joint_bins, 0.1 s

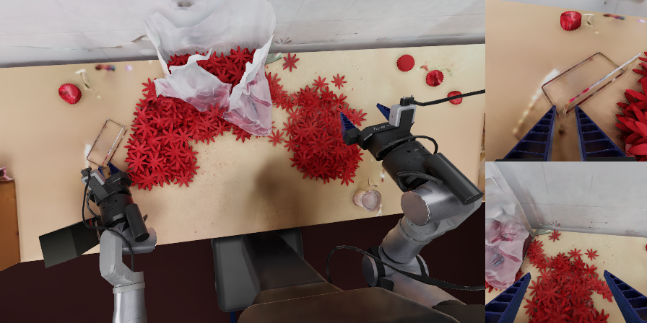R joints -11 -7 -8 -139 -15 88 -92, 441 -220 250, 81 13 -57, 14 -99 -2, 103. L joints 11 33 0 -91 -15 27 34, 377 504 29, 75 37 -54, 41 -91 -6, 28. Camera 318 168 892, 4 -11 -99, -10 -99 10

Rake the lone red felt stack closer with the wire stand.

128 128 128 128 128 128 128 255 128 128 128 130 128 126 128 0
